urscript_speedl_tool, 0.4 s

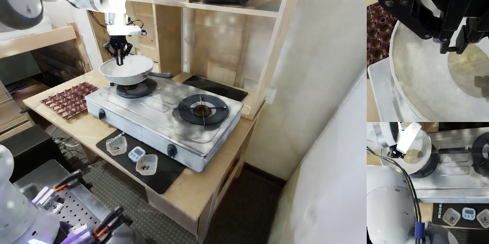R -317 372 888, -12 99 -8, 84 15 51, 17. Camera 624, 0 65 76, 100 1 0

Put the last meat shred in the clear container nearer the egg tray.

speedl(in_tool([0.000, 0.001, 0.001, 0.01, 0.01, 0.00]), a=5)
rq_move(208)
